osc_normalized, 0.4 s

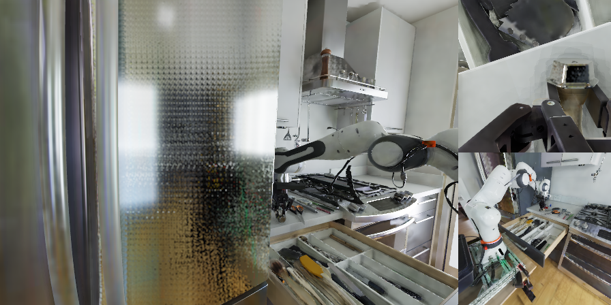R 701 157 27, -17 4 -98, 24 97 0, 29. Camera -46 730 429, 93 -35 -9, -35 -94 3

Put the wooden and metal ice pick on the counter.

[0.004, 0.000, 0.004, 0.002, -0.002, -0.004, 0.10]
